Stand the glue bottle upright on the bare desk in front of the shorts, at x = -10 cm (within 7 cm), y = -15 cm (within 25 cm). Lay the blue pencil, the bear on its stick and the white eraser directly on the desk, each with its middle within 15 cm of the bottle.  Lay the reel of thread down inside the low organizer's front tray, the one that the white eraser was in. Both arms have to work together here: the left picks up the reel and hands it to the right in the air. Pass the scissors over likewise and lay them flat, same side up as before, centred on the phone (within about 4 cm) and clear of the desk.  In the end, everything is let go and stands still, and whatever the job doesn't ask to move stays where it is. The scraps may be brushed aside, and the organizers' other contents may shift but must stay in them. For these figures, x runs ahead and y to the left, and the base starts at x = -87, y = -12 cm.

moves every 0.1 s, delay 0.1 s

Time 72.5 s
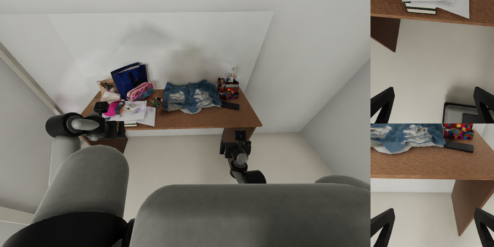C546 R554630350503534594600494499089e558604220 L417607344492580559599501512089e432594249

hold
B505499501
B510498500
B514497500
B517496500
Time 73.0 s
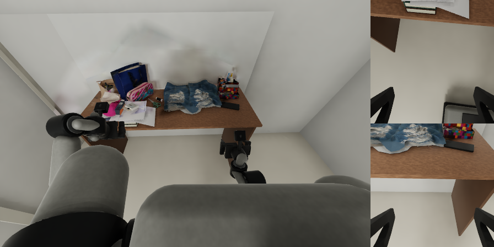C546 R554630351503534594600494499089e558604221 L417608345492580559599501512089e432594250

B518495500
B519495500
B519495500
B519495500
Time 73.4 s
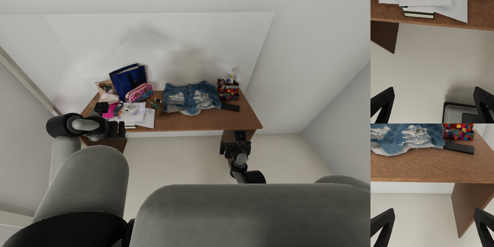C546 R558635351501534594600494501089e564609221 L421612344491580559599501513089e437599249

B519495500
B518496500
B518496500
B518496500
